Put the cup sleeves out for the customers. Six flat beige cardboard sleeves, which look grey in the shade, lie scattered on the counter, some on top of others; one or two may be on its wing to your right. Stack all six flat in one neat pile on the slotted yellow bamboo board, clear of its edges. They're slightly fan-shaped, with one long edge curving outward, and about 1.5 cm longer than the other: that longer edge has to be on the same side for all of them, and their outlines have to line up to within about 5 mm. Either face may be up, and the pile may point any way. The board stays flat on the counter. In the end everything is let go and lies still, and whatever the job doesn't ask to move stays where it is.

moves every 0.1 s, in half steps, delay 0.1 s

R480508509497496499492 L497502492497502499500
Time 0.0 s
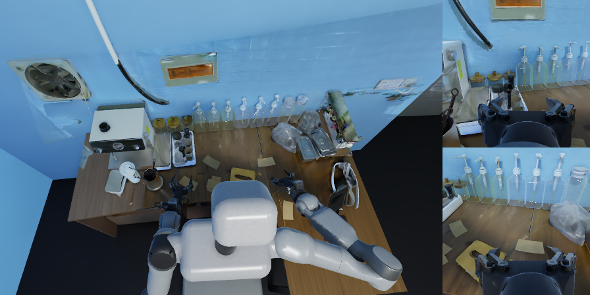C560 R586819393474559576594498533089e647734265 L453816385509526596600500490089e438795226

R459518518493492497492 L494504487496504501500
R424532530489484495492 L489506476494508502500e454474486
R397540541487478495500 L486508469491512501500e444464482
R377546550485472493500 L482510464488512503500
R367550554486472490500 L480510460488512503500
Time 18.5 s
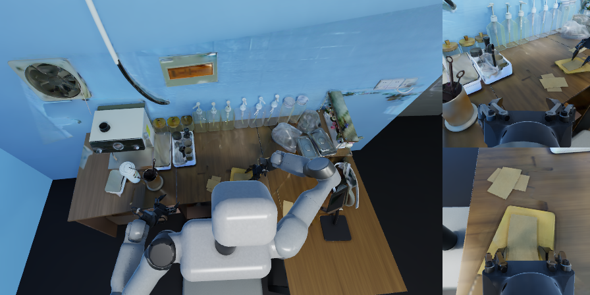C560 R546867403447585498493499600068e617732353 L439826354537557573589500454089e409763214

hold
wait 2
R502486499499502498506 L508506504497506502495
R505474497499502498506 L517512510493512505495
R515460487501512497500 L531520520488522508495
R530456477501522494500 L541526525485530510495
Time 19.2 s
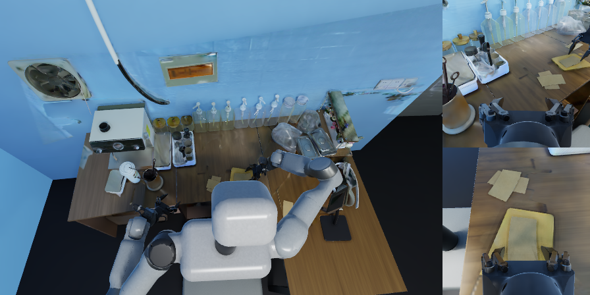C560 R546864403448586499496499600075e619730351 L442828355540561568586500449086e403764221

R545464460498532494500 L549530532485534513495
R555476453499542491500 L551534533483536514500e394480645
R563488443498548489500 L554534533485538513500e400466663
R562492438496548491500 L549536532485538517500
R562494438494548492500 L548538531486536519500
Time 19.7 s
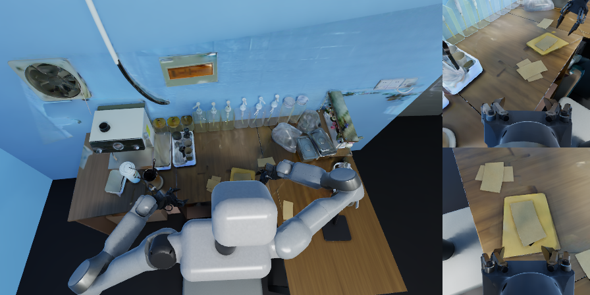C560 R560859393459590515530498595075e634723335 L455836363550575543565500424081e381762254

R560496439493548490500 L551536533488536518500
R560496439492550491500 L556534537488536518500e499518651
R559496441493550493500 L558532538491536518500e490462677
R561498441491550494500 L550538534491540526500e498434693
R560498442491548494500 L549544537490542528500e521430701
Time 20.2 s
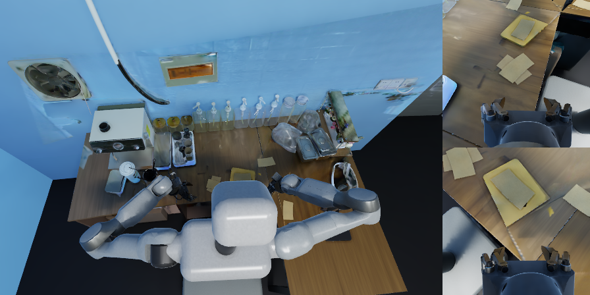C560 R577858378478595523569498573075e645726314 L469844370549585520539499408081e379765290

R560496447491548494500e519510432 L551548540493546532500e547436703
R558496446489550495500e515510434 L548546545497546534500e568448688
R560498447489550495500 L544540543499542530500e580470649
R560498447488548496500 L543538538498538526500
R560498447487548499500 L548530535500536524500
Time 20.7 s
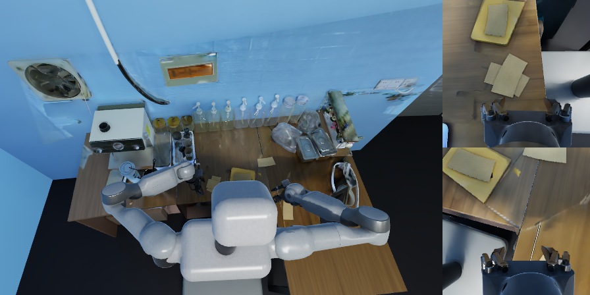C560 R593858364494598520593498536075e649729297 L483854379531595501503500400081e392754331

R561498451490550500500 L549520537504536524500
R556514454490546500500 L547524533505532521500
R551528458490542500500 L542532529504530519500
R544530465492532498500 L529532521503522515500e574486549
R533528470493522500500 L521524520502516511500
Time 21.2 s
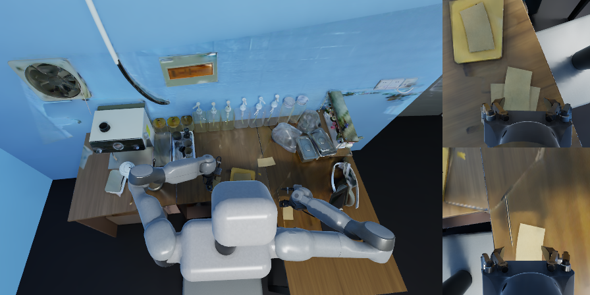C560 R607861352501599511600499496075e650733284 L495861386512599496473500404081e414752351

R518518480496512501500 L507516514502508506500
R511512488497506499500 L505510507502504503500
R503508493e501492509 L499506503
R502504496
hold
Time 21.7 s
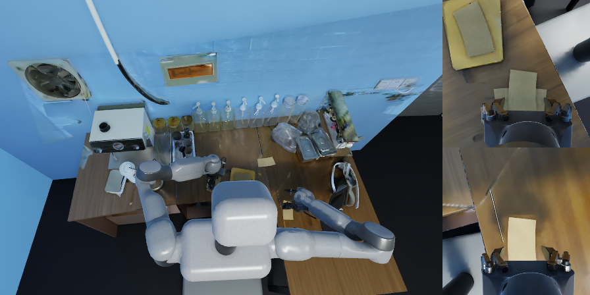C560 R611864349502600509599499488075e650733284 L497864388508600497468500405081e421751355

hold
hold
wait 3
R500504500 L501504502
R500510500 L502510503
R500510500 L502510503
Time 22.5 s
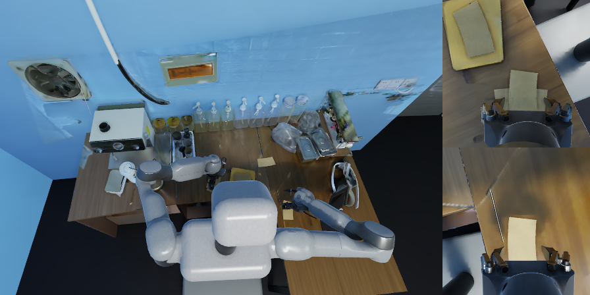C560 R611865349502600508599499488075e650732285 L497865389508600497467500406081e421752356

R501510497 L502510503
R499510498 L503510505
R501510497 L502512503
R501510497 L499510503e509494506
R501510497 L498508501e506492505
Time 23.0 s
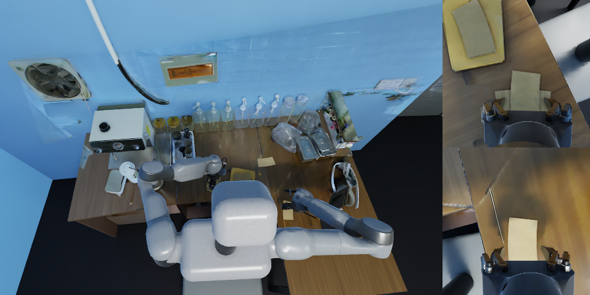C560 R610867350502600509599499488075e650731288 L498868389508600497467500406081e423753356

R501510497 L498504501
R501508497 L499504503
R501508497 L500504500
R501506497 L500506500
R501506497 L501504497
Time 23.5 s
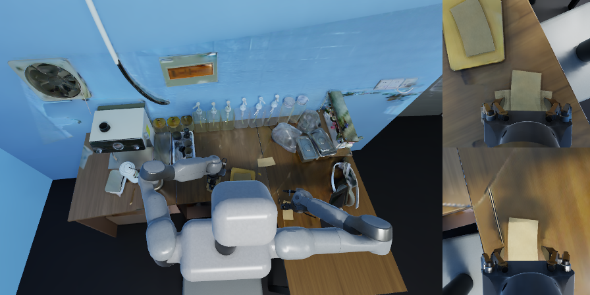C560 R610869350502600508599499488075e650731291 L498869390508600497467500406081e424752356

R501506497 L502504499
R501506497 L502504499e506490505
R501506497 L500504500e506488505
R501506497 L497502502
R501504497
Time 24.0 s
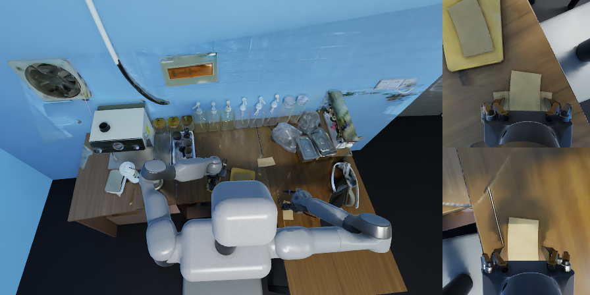C560 R610870350502600508599499488075e650730292 L498870389508600497467500406081e425752357

R501504497 L500502500
R501504497 L500504500
R502504496 L500504500
R501504497 L500506500
R500500500 L500500500
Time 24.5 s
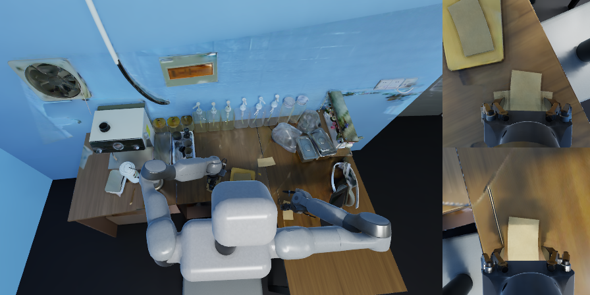C560 R610870349502600508599499488075e650730293 L498871390508600497467500406081e425752357

hold
L500498500
L499496498
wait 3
R502502499
R502504499
R502504499
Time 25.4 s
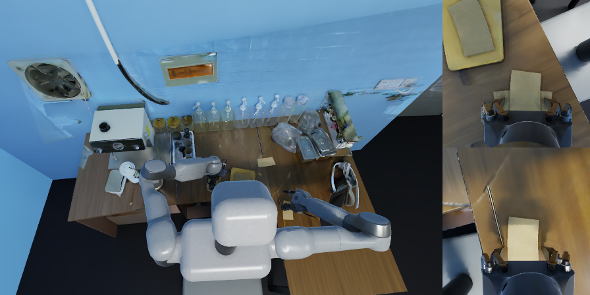C560 R610870349502600508599499488075e650730293 L498870389508600497467500406081e425752357

R502504499
R502504499
R502506499
R502506499
R500500500
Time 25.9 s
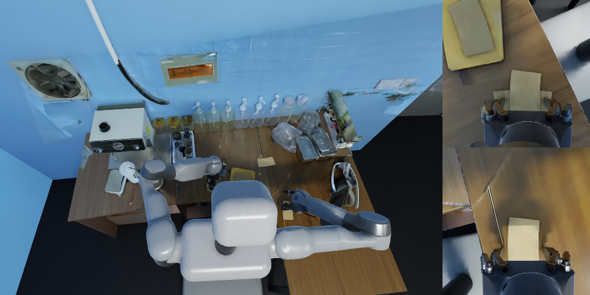C560 R610871350502600508599499488077e650730294 L498870389508600497467500406081e425752357

R500500500
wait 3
L500502500
L500504500
R500500500500500500492 L500502500500500500492
R500500500500500500492 L500502500500500500492
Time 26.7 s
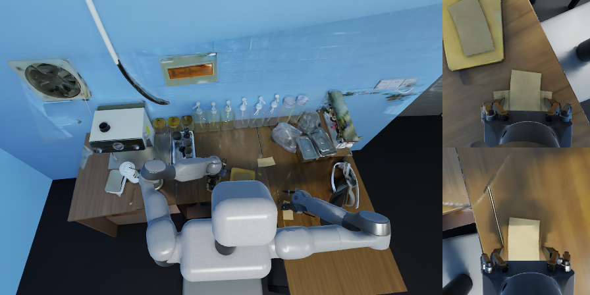C560 R610871350502600508599499488076e650730295 L498870389508600497467500406080e425751357

R500498500500500500484 L500500500500500500484
R502498499500500500484 L500498500500500500484
R501498497500500500484 L500498500500500500484e506488505
R501498497500500500490 L498498501500500500488e506486505
R500486500500498500492 L498486501501504502491
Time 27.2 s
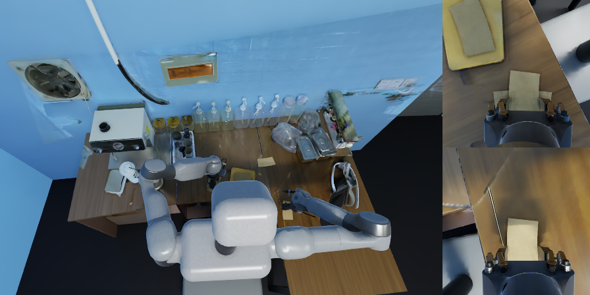C560 R610870350502600508599499488061e650730294 L498870389508600497468500405062e425750358

R499472506500496500492 L500474500500506500492
R494460533503486501490 L493460500500522500492
R491454554503478501490 L484456501500536500490
R485456581503466501490 L475460503500554500490
R483462599503454501490 L468466503500570500490
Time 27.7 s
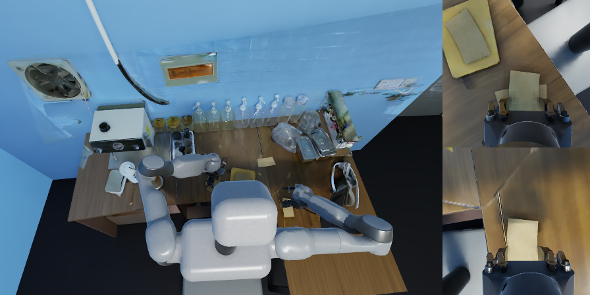C560 R609863355501600507600499501061e649730293 L496862390508600495448500414062e424742359

R475468609504448499490 L459476504501576502490
R474474610503448498490 L459486504501578502490
R464482607502446496490 L460494501499578503490
R453492598502444496490 L461498503501578502490e488488496
R437498584501444497490e415440638 L463498503501580502490e484494494
